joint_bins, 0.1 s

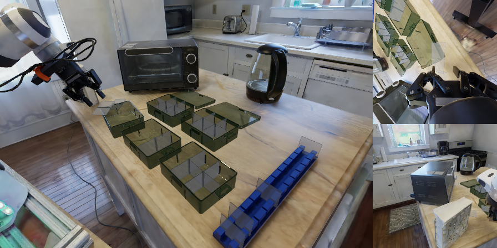R joints -47 -13 72 -157 -35 151 25, 397 88 73, 25 -41 -87, -47 74 -49, 62. Camera 9 -560 384, 71 45 -54, 52 -85 -4

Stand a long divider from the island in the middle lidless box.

121 124 140 129 125 126 135 168
